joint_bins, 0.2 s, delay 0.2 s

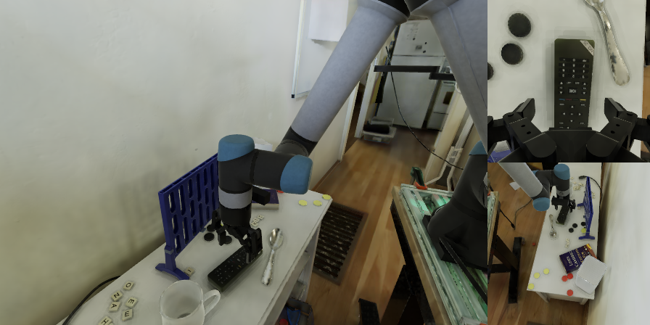R joints -181 -55 122 -157 -90 107, 501 125 64, 0 0 -100, -95 31 0, 85. Camera 323 548 525, 32 -85 -42, -93 -36 1

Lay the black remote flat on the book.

128 128 128 128 128 128 255
